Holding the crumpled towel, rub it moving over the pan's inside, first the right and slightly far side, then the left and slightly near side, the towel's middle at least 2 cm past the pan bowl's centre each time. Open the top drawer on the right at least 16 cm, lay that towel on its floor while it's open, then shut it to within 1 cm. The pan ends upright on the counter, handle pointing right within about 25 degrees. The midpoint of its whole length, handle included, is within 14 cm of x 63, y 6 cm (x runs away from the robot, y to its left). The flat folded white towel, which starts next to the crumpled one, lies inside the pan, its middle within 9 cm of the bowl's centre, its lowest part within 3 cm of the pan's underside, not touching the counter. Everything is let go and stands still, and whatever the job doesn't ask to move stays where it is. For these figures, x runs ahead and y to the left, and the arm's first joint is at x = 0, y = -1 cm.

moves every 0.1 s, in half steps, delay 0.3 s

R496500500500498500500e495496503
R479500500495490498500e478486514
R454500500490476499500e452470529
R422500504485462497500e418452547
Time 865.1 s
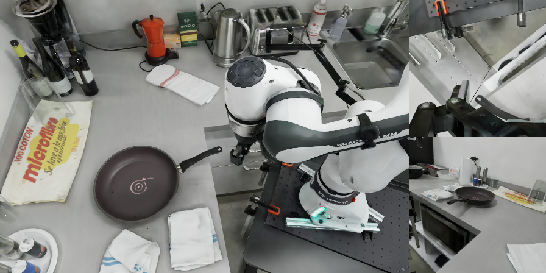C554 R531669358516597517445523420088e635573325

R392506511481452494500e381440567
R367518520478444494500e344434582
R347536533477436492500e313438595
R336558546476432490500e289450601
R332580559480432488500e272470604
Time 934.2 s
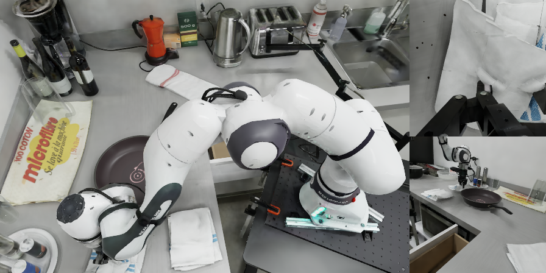C554 R425742309502600501487501401047e521616341

R508528507
R508528507
R508528507
R508528507
R508528507
R508528507
R507528505
R507528505
R508528507
R508528507
R508528507
R507528505
R507528505
R507528505
R508528507
R507528505
R507528505
R508528507
R507528505
R507528505
R507528505
R507528505
R507528505
R508528507
R507528505
R508528507
R507528505
R507528505
R507528505
R507528505
R508528507
R508528507
R507528505
R507528505
R508528507
R507528505
R507528505
R507528505
R507528505
R507526505
R507522505
R507512505
R507502505
R507492505
R508480507
R510468506
R510458506
R512452505
R515446506
R517450507
R521456505
R523464504
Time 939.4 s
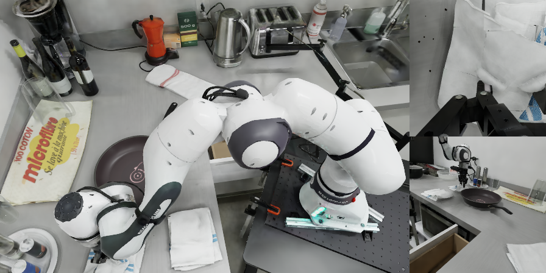C554 R423740309500600501487501401047e522615341

R524472503
R526476502
R526476502
R526476502
R523478501
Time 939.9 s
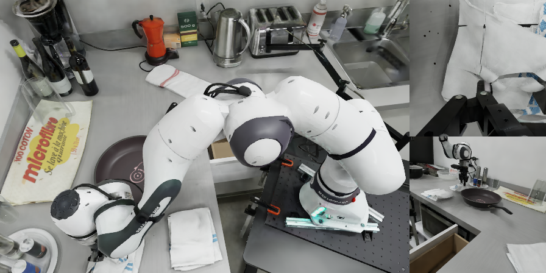C554 R423736309500600501488501401047e522613341

R518482499
R512490500
R505498502
R499504503
R496506502
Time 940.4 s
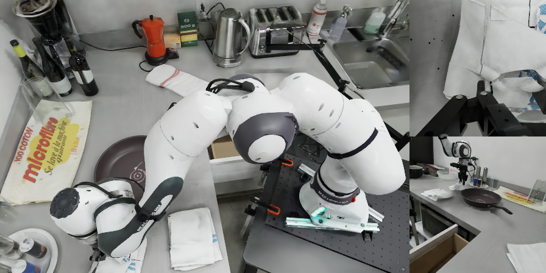C554 R425733309502600501488502401047e524611341

R494506501
R493504499
R494504497
R494504497
R494504497
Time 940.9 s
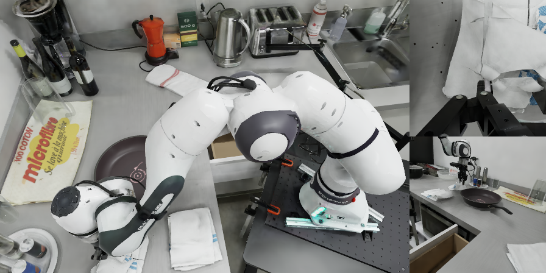C554 R427733310503600502488502401047e524609341

R494504497
R494504497
R494496497499502503490
R494488497
R494468497499506503490
R494448497499510503490
R495426498501514502490
R500414500501518502490
R506408503503520501490
R512408505504520498490
R521416514505522497490
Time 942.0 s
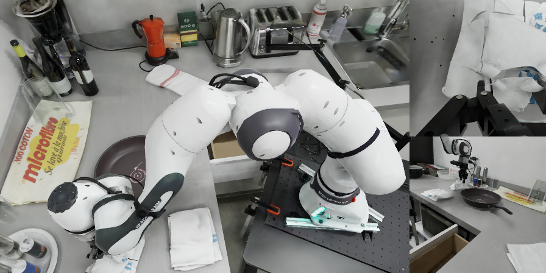C554 R424728309501600500485500401047e525607341

R526424522505526497490
R531436540505532497490
R535446556505536497490
R540456578505542497490
R545462592505546497490
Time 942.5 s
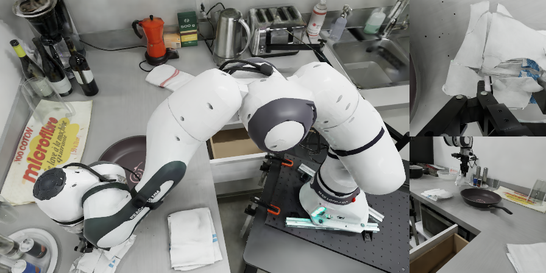C554 R423714310500600500473500404046e529600342

R541472571504536498490
R542478573504536500490
R543482575504538500490
R538486566504536503490
R537486576502540504490
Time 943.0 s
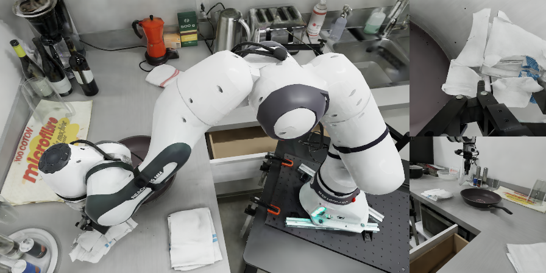C554 R426708323501600502453502412046e533594344

R535486581503542505490
R533486573502538504490
R535486577502540504490
R536486578503542505490
R532486567503538505490
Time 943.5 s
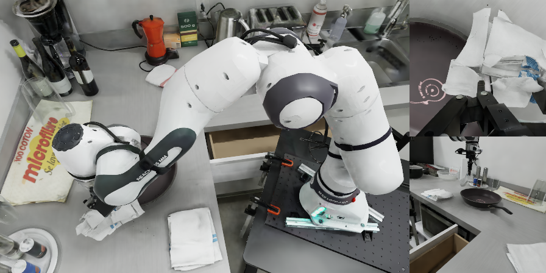C554 R430706338502600504435504424046e537589347

R532486571503540505490
R534486575503542505490
R529486566502538504490
R532486571502540504490
R532486576503542505490
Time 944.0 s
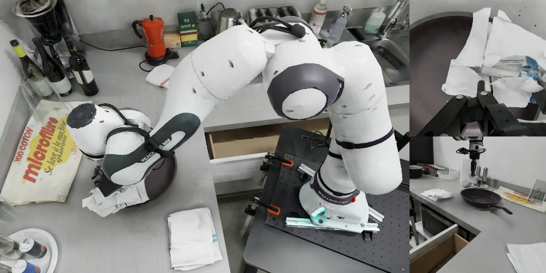C554 R434705352502600505419504441046e540586350

R529488566503536505490
R529496571505538504490
R531502574506540506490
R525504559505534504490
R524516562507534505490
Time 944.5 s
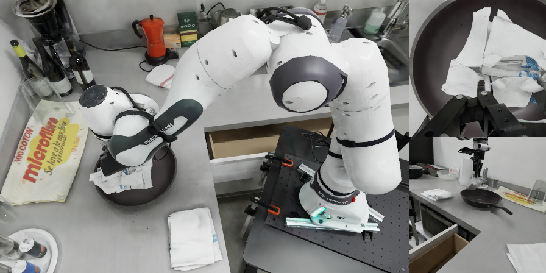C554 R438704367502600507408505461046e542584353

R524524565510534506490
R521524555510530506490
R518538558513528507490
R515552560516526505490
R510552556516522505490
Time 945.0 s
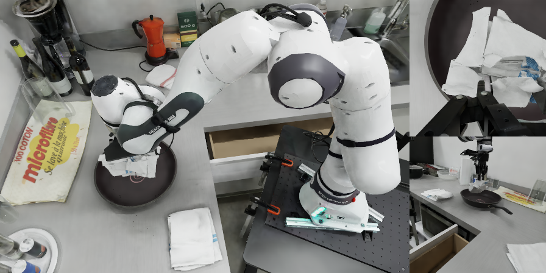C554 R442707381502599510402504481046e543584355

R507564555520518503490
R503568551520514503490
R501558540520510503490
R498556533517506502490
R494550526517504502490
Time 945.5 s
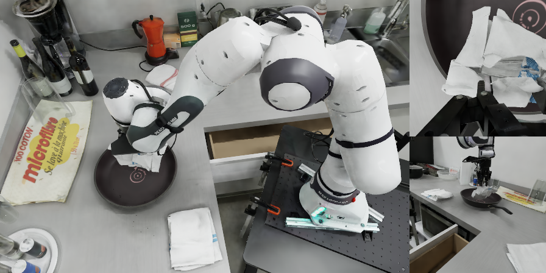C554 R445715391502599516400503496046e540586356

R492544523515502503490
R495542516513500500490
R491540512512500500490
R488534511510500501490
R483526511511500503490
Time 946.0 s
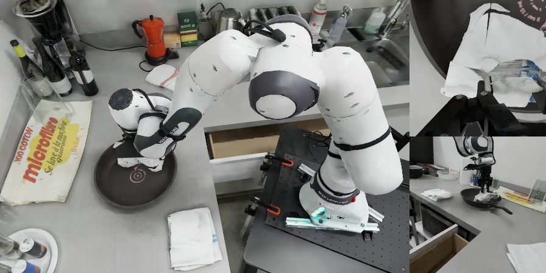C554 R446723397503597522400503500046e536591355

R483524511510500501490
R485524510510498501490
R486524508510498501490
R486524508510500501490
R488520507508500502490
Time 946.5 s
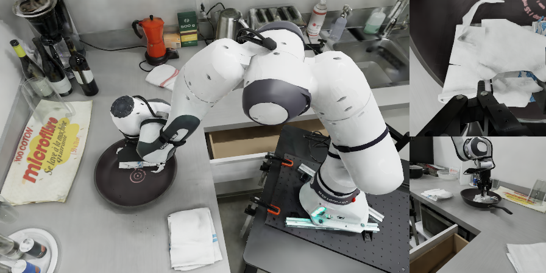C554 R445728398503597525400503500046e534594354

R490518507507500501490
R490514507507500501490
R493514508507500501490
R493514508507500501490
R495514507507498501490
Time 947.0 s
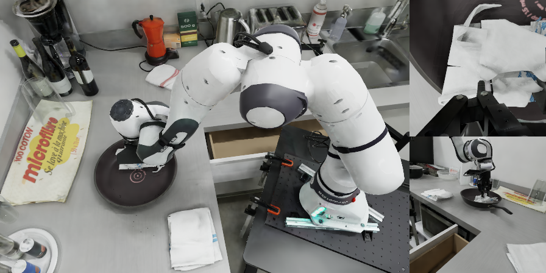C554 R444730398502597526400503500046e532595354

R494512506
R496510505
R497506504
R499504503
hold
